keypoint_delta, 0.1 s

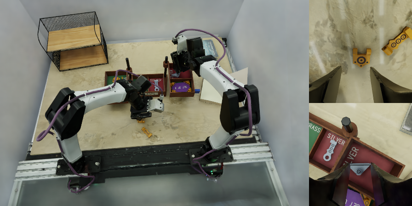R 112 734 599, -39 65 65, 86 0 51, 39. L -75 851 387, 34 94 -3, -6 -1 -100, 51. Camera 902, -1 88 47, 100 1 0

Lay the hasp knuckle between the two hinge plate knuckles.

R494485465493499496500499502 L487463504515499508487502516
